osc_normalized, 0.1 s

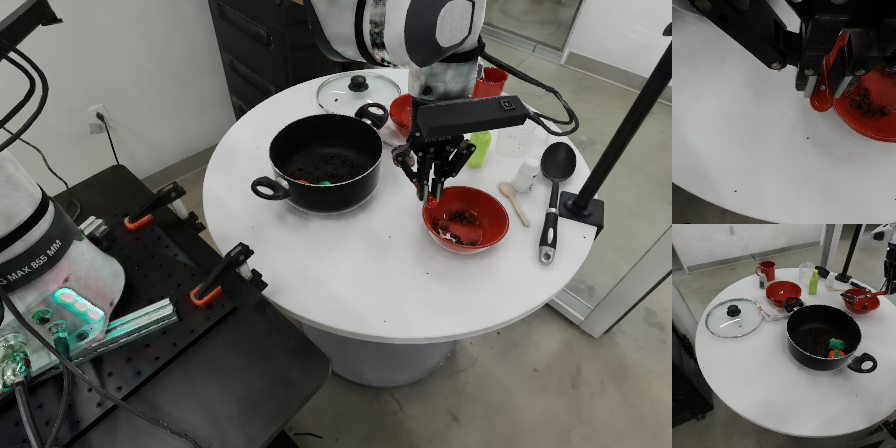R 484 -246 167, -17 -18 -97, 82 -57 -4, 16. Camera 65 -463 625, 45 47 -76, 69 -72 -4

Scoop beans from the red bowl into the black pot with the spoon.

[0.002, 0.085, 0.006, -0.011, 0.002, 0.054, 1.00]
